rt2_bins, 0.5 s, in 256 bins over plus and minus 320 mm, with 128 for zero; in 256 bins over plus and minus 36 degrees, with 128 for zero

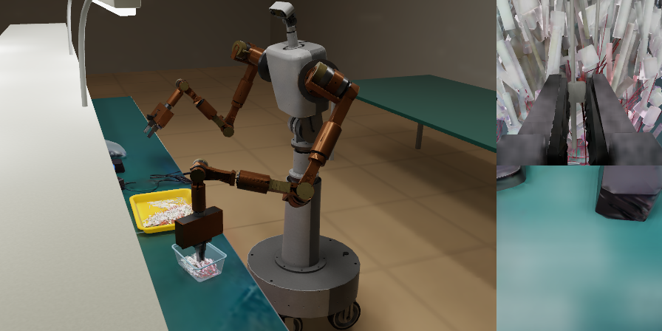R 642 -417 194, 66 3 -75, 3 -100 -2, 84. L 645 546 44, 0 0 -100, -92 -38 0, 5. Base. Camera 993 1942 879, -32 -88 -34, -94 34 0

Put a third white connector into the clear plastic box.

0 128 128 128 128 128 128 1 127 128 128 129 130 126 202 128 128 128
